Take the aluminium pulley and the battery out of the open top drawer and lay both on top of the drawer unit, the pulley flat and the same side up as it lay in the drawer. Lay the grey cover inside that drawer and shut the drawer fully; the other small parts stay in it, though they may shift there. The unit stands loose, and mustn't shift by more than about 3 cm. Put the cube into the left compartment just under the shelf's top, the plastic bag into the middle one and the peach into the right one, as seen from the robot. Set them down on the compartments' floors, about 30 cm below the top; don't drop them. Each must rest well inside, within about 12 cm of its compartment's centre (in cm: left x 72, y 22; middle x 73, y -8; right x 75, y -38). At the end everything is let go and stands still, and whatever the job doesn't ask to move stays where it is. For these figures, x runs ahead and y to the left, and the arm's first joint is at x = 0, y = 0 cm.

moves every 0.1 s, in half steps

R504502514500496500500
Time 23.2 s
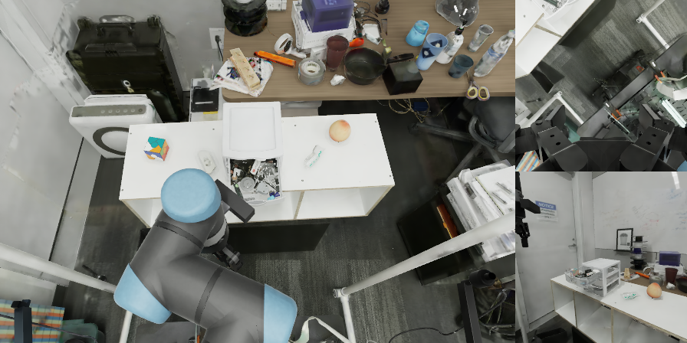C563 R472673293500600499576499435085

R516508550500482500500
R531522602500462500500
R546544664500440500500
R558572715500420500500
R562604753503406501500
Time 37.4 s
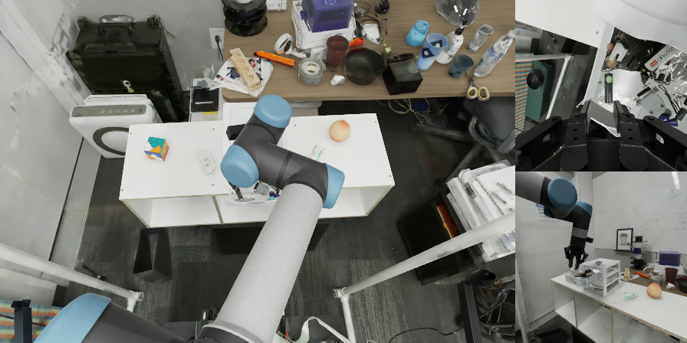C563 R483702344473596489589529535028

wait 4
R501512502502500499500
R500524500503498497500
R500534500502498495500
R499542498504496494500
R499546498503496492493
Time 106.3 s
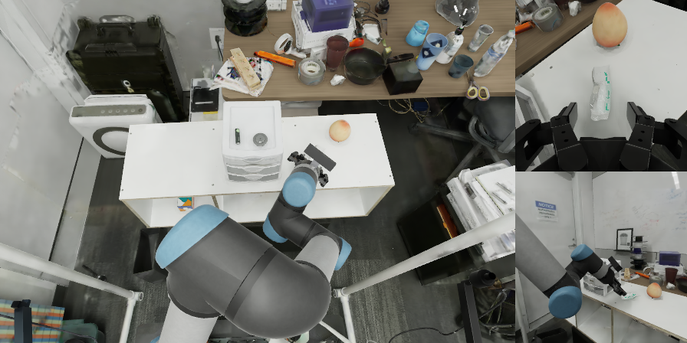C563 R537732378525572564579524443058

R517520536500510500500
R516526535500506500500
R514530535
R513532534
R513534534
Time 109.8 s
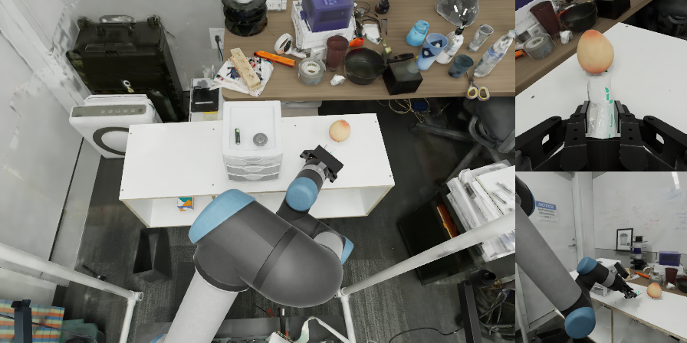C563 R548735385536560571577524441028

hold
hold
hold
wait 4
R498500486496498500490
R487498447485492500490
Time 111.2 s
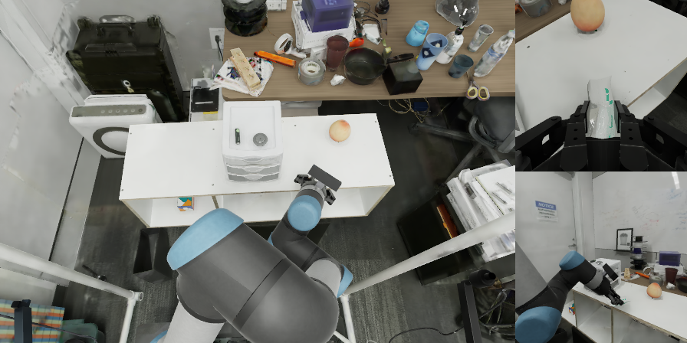C563 R540737360526575561584514447028

R376516284462464513490
R367520290465464516490
R380518324474470514490
R413512377483478510490
R445506426492488506490
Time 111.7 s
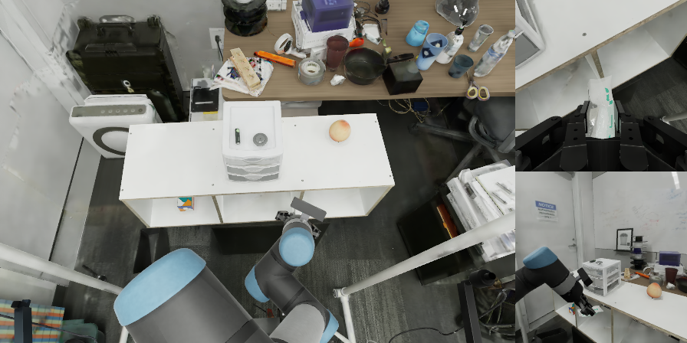C563 R524740332511585551591513459028

R472502462496494502490
R485498482
R495498494
R498496496
R500496500
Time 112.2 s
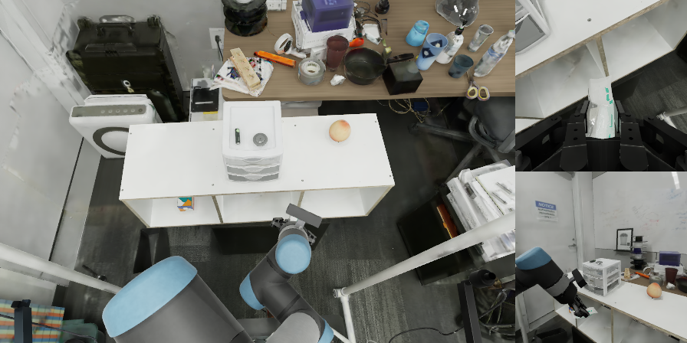C563 R521740329509586551591513461028

R503496501
R503496501
hold
R501508506498498501490
R495532518494490501490
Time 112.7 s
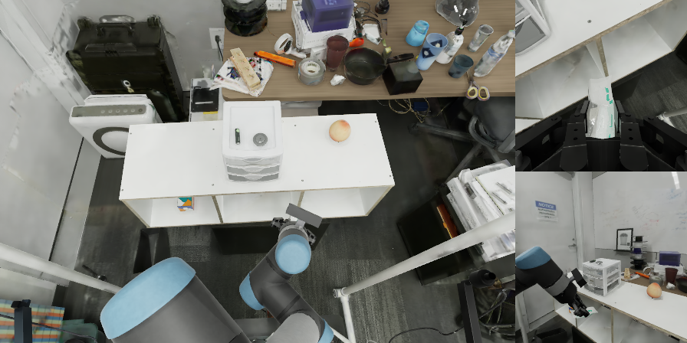C563 R521740329510586551591513461028

R485568535488480499490
R469612553481470498490
R452660568475458494490
R433702574470450492490
R412738573467442491490
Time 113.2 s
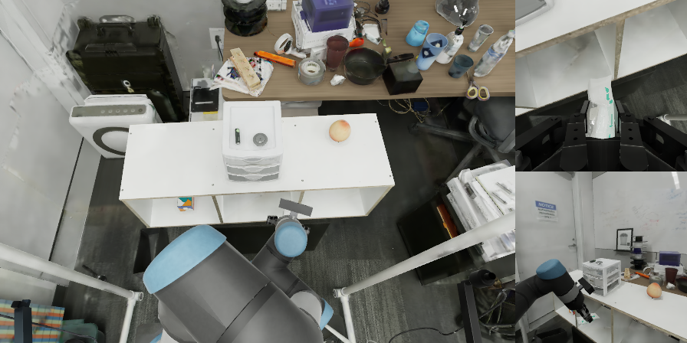C563 R516757336504590543597507476028

R425694554474454492490
R413708541474452492490
R405712528475452494490
R397718516474452492490
R401706505477456493490
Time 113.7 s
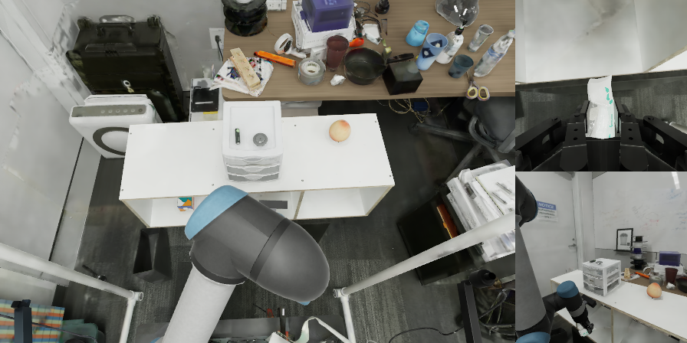C563 R504788343499595531600501500028

R418666498482464495490
R443614495488476497490
R464570494493486499490
R480540496496492500490
R488522497
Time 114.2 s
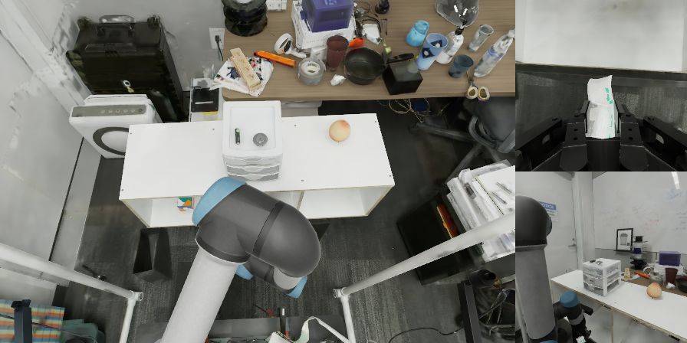C563 R496804343497597525599500513028

R492514497
R495508498
R497506497
R497504499
hold
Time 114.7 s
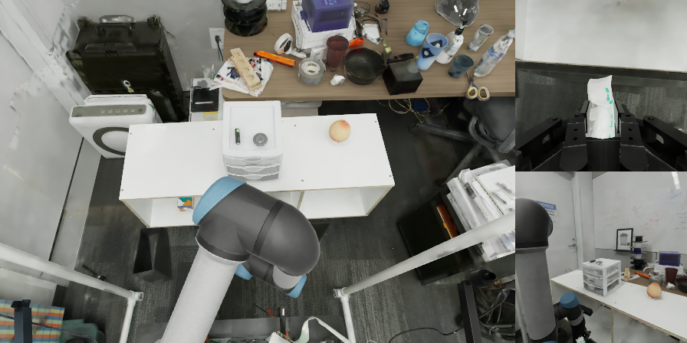C563 R495806343497597524599500514027

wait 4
R500502511504502500490
R499504522506504499490
R500508533511506500490
R498510540513506501490
R498510545516506501490
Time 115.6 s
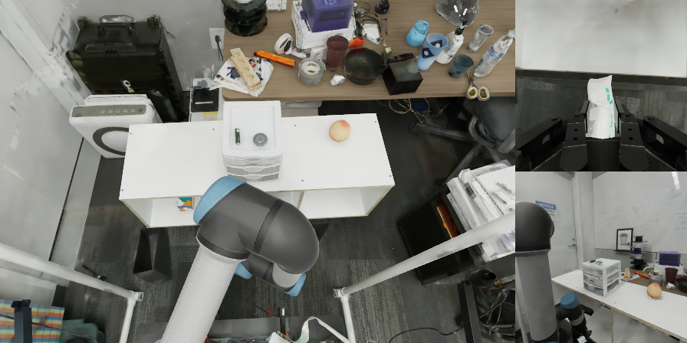C563 R495807346497596528599499512027

R497510547518506501490
R496510548518508501490
R496512548518508501490
R496512548518508501490
R496512548518508501490
